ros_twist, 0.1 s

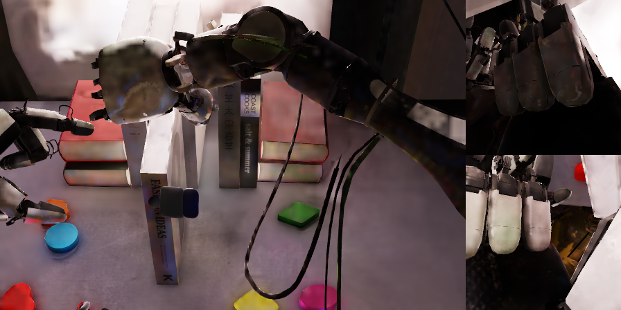R 484 9 270, 16 0 -99, -2 -100 0, 69, tips 36 120 73, 40 26 80, 25 77 8, 41 75 -4, 54 73 -18. L 450 130 197, -23 -97 -5, 87 -23 45, 96, tips 30 -133 79, 29 -9 84, 24 -73 13, 39 -71 1, 53 -71 -12. Camera -119 -83 796, 71 0 -71, 0 -100 0

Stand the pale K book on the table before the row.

right_twist: {linear: {x: -0.034, y: -0.149, z: 0.099}, angular: {x: -0.01, y: -0.03, z: -0.06}}
right_gripper: {position: 0.077}
right_thumb: {thumb_x: -0.002, thumb_y: 0.010, thumb_z: 0.000}
right_index: {index_x: -0.002, index_y: -0.011, index_z: 0.001}
right_middle: {middle_x: 0.000, middle_y: 0.000, middle_z: 0.000}
right_ring: {ring_x: 0.000, ring_y: 0.000, ring_z: 0.000}
right_little: {little_x: 0.000, little_y: 0.000, little_z: 0.000}
left_twist: {linear: {x: 0.000, y: 0.000, z: 0.000}, angular: {x: 0.00, y: 0.00, z: 0.00}}
left_gripper: {position: 0.096}
left_thumb: {thumb_x: 0.000, thumb_y: 0.000, thumb_z: 0.000}
left_index: {index_x: 0.000, index_y: 0.000, index_z: 0.000}
left_middle: {middle_x: 0.000, middle_y: 0.000, middle_z: 0.000}
left_ring: {ring_x: 0.000, ring_y: 0.000, ring_z: 0.000}
left_little: {little_x: 0.000, little_y: 0.000, little_z: 0.000}
